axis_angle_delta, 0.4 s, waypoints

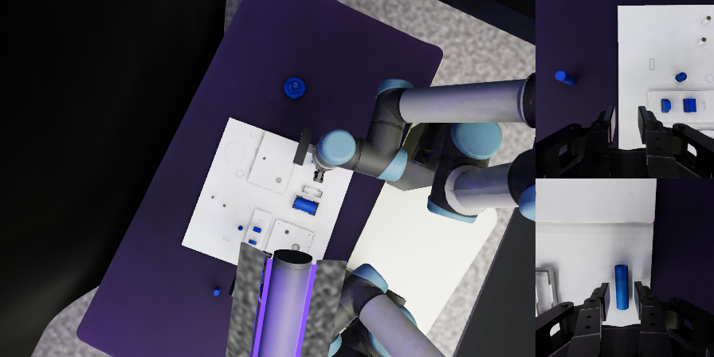R 301 -67 44, 0 0 -100, 12 -99 0, 26. L 359 277 118, 36 2 -93, 7 -100 1, 24. Camera 373 134 1343, 3 -7 -100, -91 -42 0

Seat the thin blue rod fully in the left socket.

right position: -0.1 0.0 -1.1; rotation: -0.42 0.84 -0.35 0.2; gripper: 2.6
left position: 0.0 0.0 0.0; rotation: -0.62 -0.78 0.09 0.1; gripper: 2.4
